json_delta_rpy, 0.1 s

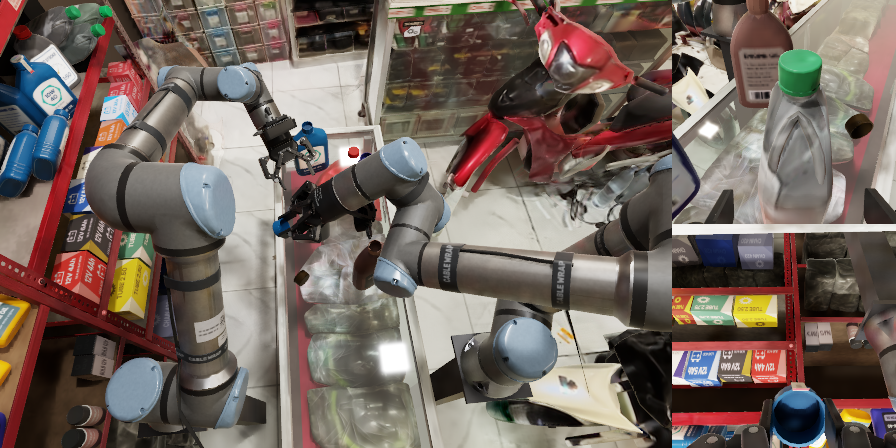R 281 74 305, 0 76 -65, -100 0 0, 37. L 490 48 160, -71 -36 -60, -45 89 0, 87. Camera -113 -11 1025, 47 -3 -88, -9 -100 -2

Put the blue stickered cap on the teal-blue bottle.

{"right": {"position": {"x": 0.1, "y": -0.2, "z": 0.3}, "grip": 0.00}, "left": {"grip": 1.00}}
